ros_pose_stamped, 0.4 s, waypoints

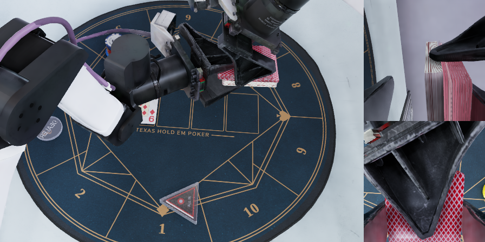R 387 -55 142, -3 56 -83, 100 2 -2, 63. L 394 -57 119, 48 -88 -1, -5 -4 100, 58. Camera -127 16 731, 56 2 -83, 4 -100 0
right_pose: {position: {x: 0.3869, y: -0.0545, z: 0.1420}, orientation: {x: -0.670, y: -0.681, z: -0.200, w: 0.218}}
right_gripper: {position: 0.0628}
left_pose: {position: {x: 0.3937, y: -0.0571, z: 0.1190}, orientation: {x: 0.694, y: 0.153, z: 0.197, w: 0.676}}
left_gripper: {position: 0.0581}

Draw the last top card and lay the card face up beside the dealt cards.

right_pose: {position: {x: 0.3886, y: -0.0572, z: 0.1416}, orientation: {x: -0.674, y: -0.678, z: -0.199, w: 0.215}}
right_gripper: {position: 0.0563}
left_pose: {position: {x: 0.3913, y: -0.0317, z: 0.0993}, orientation: {x: 0.713, y: 0.176, z: 0.177, w: 0.656}}
left_gripper: {position: 0.0583}
